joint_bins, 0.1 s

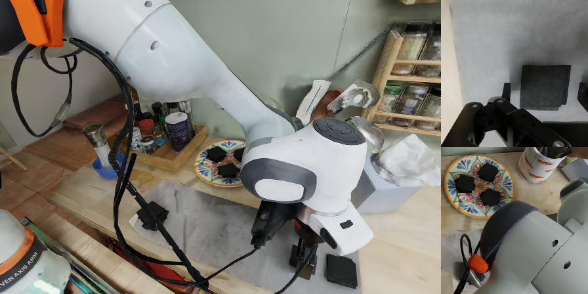R joints -38 35 -21 -107 20 140 11, 332 -543 15, 0 0 -100, 100 10 0, 76. Camera 34 -536 524, 68 44 -58, 49 -87 -7

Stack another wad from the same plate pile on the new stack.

128 128 128 128 128 128 128 218
